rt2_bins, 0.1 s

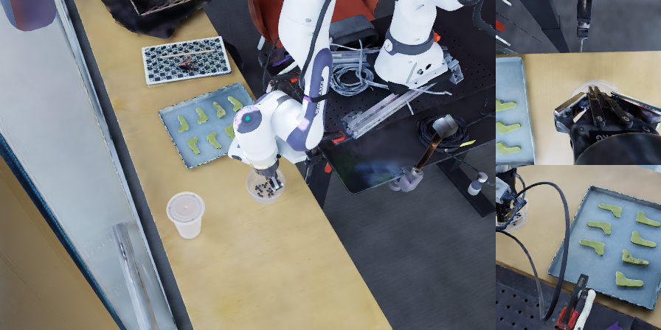R 479 162 27, -25 0 -97, -1 100 0, 9. Camera 849 869 1241, -22 -54 -82, -93 38 0

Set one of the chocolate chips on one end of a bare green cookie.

0 128 128 127 128 128 128 229
